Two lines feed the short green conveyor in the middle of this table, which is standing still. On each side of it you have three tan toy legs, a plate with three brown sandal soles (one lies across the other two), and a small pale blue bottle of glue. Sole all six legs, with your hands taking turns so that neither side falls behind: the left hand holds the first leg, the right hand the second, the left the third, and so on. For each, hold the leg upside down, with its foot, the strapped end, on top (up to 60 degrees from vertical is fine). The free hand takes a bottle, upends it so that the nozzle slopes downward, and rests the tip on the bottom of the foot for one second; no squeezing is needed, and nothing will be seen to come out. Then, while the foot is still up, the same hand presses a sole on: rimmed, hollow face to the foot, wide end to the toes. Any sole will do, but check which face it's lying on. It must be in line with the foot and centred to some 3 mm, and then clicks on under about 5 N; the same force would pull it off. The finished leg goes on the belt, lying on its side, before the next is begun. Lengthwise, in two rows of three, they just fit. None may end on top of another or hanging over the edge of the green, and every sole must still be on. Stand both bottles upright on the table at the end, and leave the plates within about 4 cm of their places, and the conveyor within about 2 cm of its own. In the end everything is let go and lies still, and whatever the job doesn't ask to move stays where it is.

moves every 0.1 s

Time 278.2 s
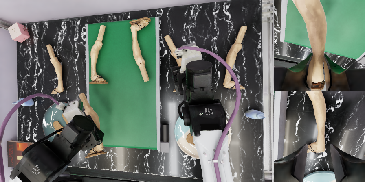C602 R510658261486584553597502523047 L431643210496599516594499533020

R501500509504498500500 L484516493513519522490
R501500507503499500500 L485515496513518522490
R501501505 L486515498512516520490
R500501505 L488511501510513517490
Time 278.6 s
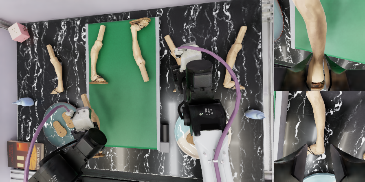C602 R510657262485582555597501524047 L428648206484595526598512518020

R500502503 L490508505509509513490
R500503501 L492506508507507510490
R501503500 L493506509506505509490
R501502499 L495507508505505508490
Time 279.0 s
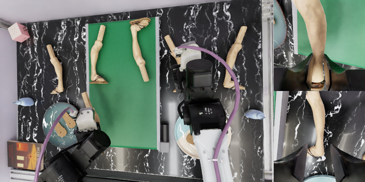C602 R510658263485582556597501524047 L427650208480593532598516514020

L495509507504505508490
L494510505503504508490
L494508503502504508490
L494506502502503508490
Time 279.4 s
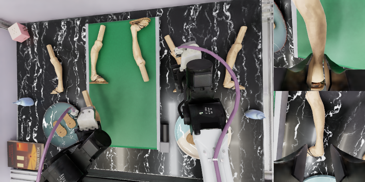C602 R510658263485582556597501524047 L427651209480592534598516513020

L494506501501503508490
L494506501501503508490
L494506500501502507490
L495506500500502507490
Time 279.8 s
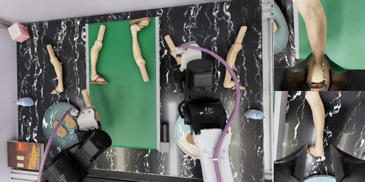C602 R510658263486582556597501524047 L427651210478591536598518512020

L497507499499501505490
L497506499499501504490
L498503499
hold
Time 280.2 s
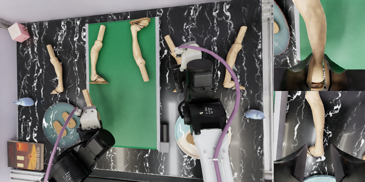C602 R510658263486582556597501524047 L426653210475590536597522510020

hold
hold
L504508501
L507515502501502499490
L507516502
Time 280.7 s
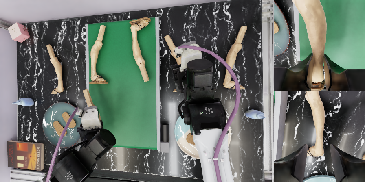C602 R510658263486582556597501524047 L426654210475590536597523510020

L506518503
L507516507
L506515508502501498490
L505515508
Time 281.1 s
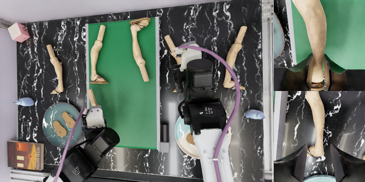C602 R510658263486582556597501524047 L427659210475590536597524508020

L504511507
L504510507
L503509507
L502511507
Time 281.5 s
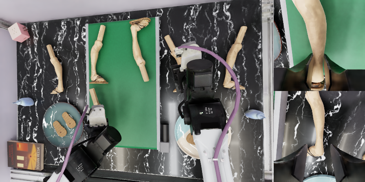C602 R510658263486582555597501524047 L428662210476590537597523507020

L501511507
L501509506
L500505506
L500503506
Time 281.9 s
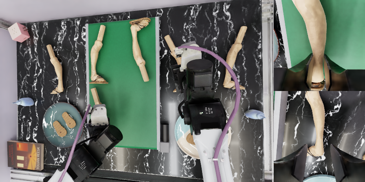C602 R510658263485582555597501524047 L428664211476590537597523507020

L500502505
L500502505
L499502505
L499502504
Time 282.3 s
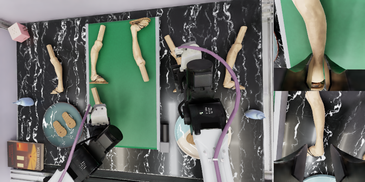C602 R510658263485582555597501524047 L429664211476590537597523507020

L500502502
L499501501
L499500501
hold
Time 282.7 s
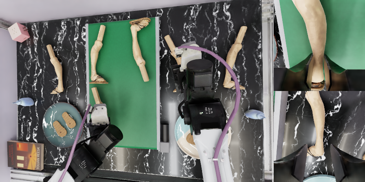C602 R510658263485582555597501524047 L429664212477590538597522507020

hold
hold
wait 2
L500500500500501500524
L500500500500501500524
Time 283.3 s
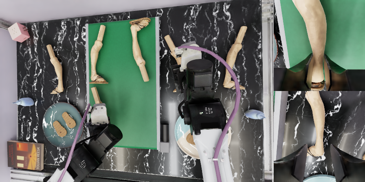C602 R510658263485582555597501524047 L428664212476590538597523507030

L500500500500501500523
hold
L502501499
L502501500
L502501499
L502489497
L502477495
L499456491502499499500
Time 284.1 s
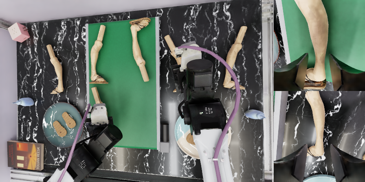C602 R510658263485582555597501524047 L428664212475589538597524507043

L496436489505497499500
L483435494510495498500
L470443497514494499500
L457460498514494502500
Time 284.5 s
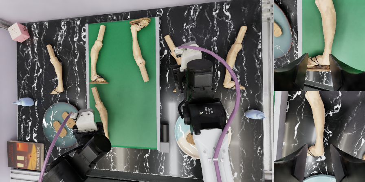C602 R510658263485582555597501524047 L424649210477587544597520511043

L462478498510495504500
L461489504510494504532
L461493509512494503532
L455494511514494503524
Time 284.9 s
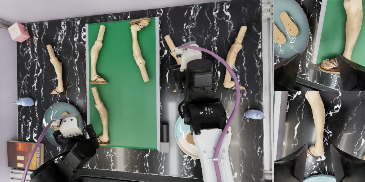C602 R510658263485582555597501524047 L411648209471583548596523518074

L465488512513496502500
L467487515515496501500
L467490516516497501500
L458496515516495502500
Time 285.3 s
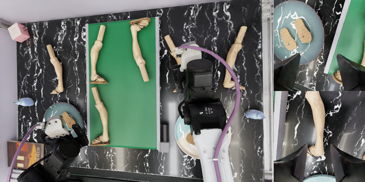C602 R510658263485582555597501524047 L399648210467577555594522525075

L467492514514496502500
L469490517515496502500
L468492518516497502500
L460496517517496502500
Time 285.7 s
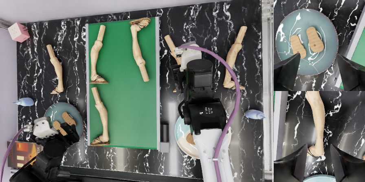C602 R510658263485582555597501524047 L390649212464571560593521531075

L467493515514496502500
L470489519516497502500
L470489520517497502500
L461494518517496502500
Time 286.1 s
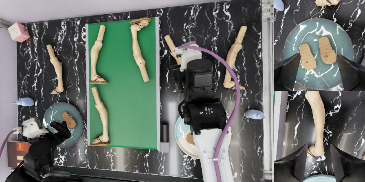C602 R510658263485582555597501524047 L376652214459563566590519539075

L468492516515497502500
L471489520516498501500
L472489522517499501500
L464492521518498501500
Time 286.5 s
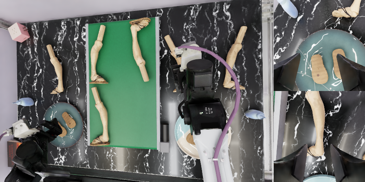C602 R510658263485582555597501524047 L366653216454556569588518545075

L472491519515499500500
L475488521517500500500
L475487525519501500500
L467491524519500501500
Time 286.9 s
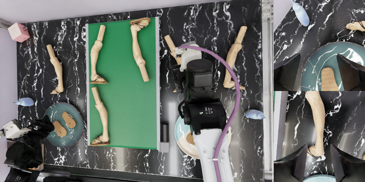C602 R510658263485582555597501524047 L352656218448547571584513553075

L474492521516500501500
L478490523516502501500
L481487524517503501500
L478489522516502501500
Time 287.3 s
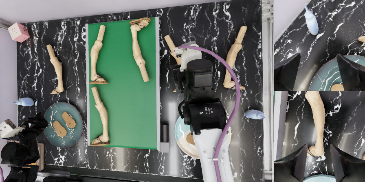C602 R510658263485582555597501524047 L342658220444540573581509558075

L478490519515501501500
L485487519514503502500
L491487519513504502500
L494489517511504502500
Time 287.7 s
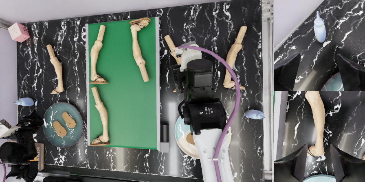C602 R510658263485582555597501524047 L336659221442534574580506560075

L496491515510504501500
L497493513509503501500
L496493513508503501500
L496494513508503501500
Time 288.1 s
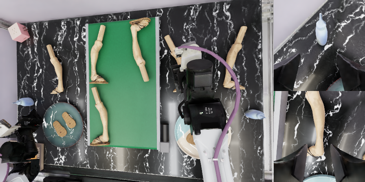C602 R510658263485582555597501524047 L334661222441531575579504561075

L497493512507503501500
L499492511507503501500
L502490510506504501500
L502489510505504500500
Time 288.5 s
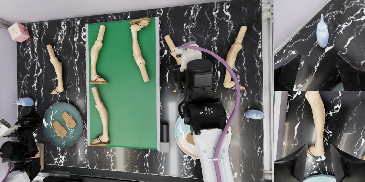C602 R510658263485582555597501524047 L333661223441529575579503561075

L502490509504503500500
L502491509504503500500
L502491509504503500500
L502491508504502501500
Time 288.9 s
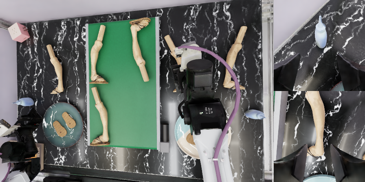C602 R510658263485582555597501524047 L333661224443528577580502559075

L501492506503501501500
L500494505
L499496503
L499497503
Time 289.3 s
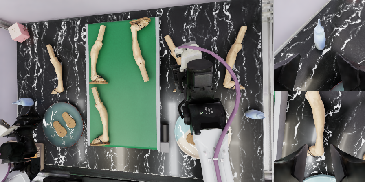C602 R510658263485582555597501524047 L333659225443527578581502559075

L499497503
L500498502
hold
hold
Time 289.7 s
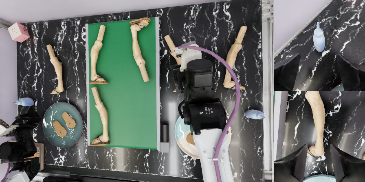C602 R510658263485582555597501524047 L333658225443526578581501559075

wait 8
R500511504 L497509504
R500522509 L493515508
R500533510 L488519516
R500541509 L484513521
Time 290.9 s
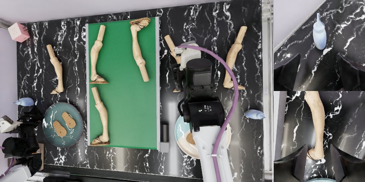C602 R510662264485582555597501524047 L331666227443530576580503559075

R500542506 L484503524505501501500
R500527506 L490496518505501501500
R500518508 L492495515505502501500
R500513509503501500500 L493496514503502501500
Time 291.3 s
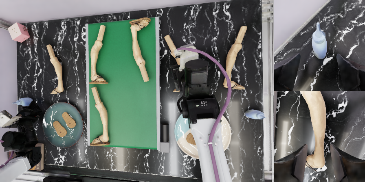C602 R510670264485583554597501524047 L328667232443528577581502559075

R500515507 L492498514
R500517504 L492500512
R500516503 L495499509
R500513503 L495500508
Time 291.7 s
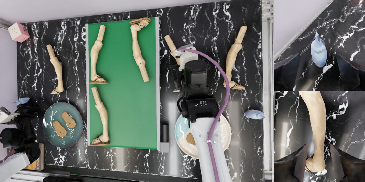C602 R510672264485582555597501524047 L325667235443527578581502559075

R500510503 L495500508
R501509503 L494501508
R501510503 L495502507
R501510502 L496501505
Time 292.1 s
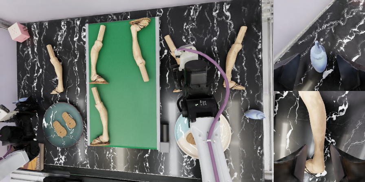C602 R510672265485582556597501524047 L324667238443527578581502559075

R500509501 L498500503
R500506501
hold
hold
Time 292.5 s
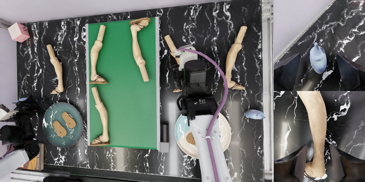C602 R510675265485582555597501524047 L324667238443526578581502558075

hold
hold
hold
hold
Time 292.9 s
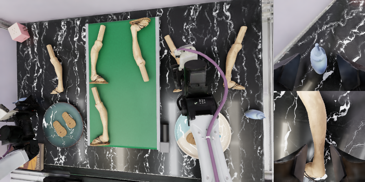C602 R510674265485582555597501524047 L324667238443526578581502558075

hold
R501499500500500500460 L500501500500500500460
R501499500500500500460 L500500500500499500460
R500499500500500500466 L500500500501499500460
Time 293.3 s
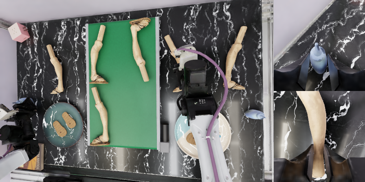C602 R510675265485582555597501524020 L324668238444527578581502558035

R500499500500500500481 L500499500501499500463
R500499500500500500481 L500499500501500500467
R500499500500500500481 L500499500501500500471
L501499500501500500471
L500499500501500500471
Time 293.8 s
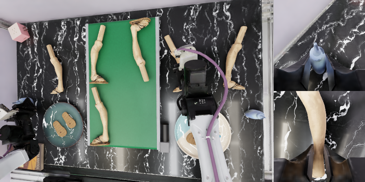C602 R510675265485582555597501524020 L324668238444526578581502558029

R500486500 L500487500500500499490
R500474500 L500475500
R496454498497502504490 L507459499496500494490
R493434497494505507490 L513444499494501489490
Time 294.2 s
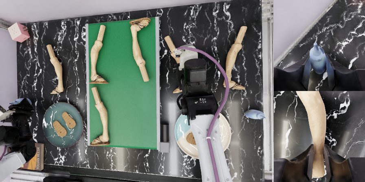C602 R510672265486584552597503523020 L323661238444528578581501558029

R485426494493508511490 L523450497491501484490
R479429488491509513490 L531470491487501481490
R476444478488509514490 L537500485481503479490
R472452471485509515490 L542516481477503478490
